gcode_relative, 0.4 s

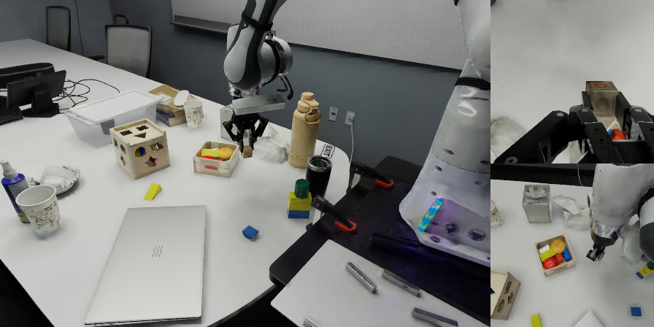R 520 -19 152, -5 0 -100, 49 87 -3, 28. Camera -13 594 599, 56 -64 -53, -75 -67 1

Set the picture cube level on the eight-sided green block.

G91 G1 X-45.8 Y-0.5 Z10.0 A0.0 B-0.1 C1.2 S0.3
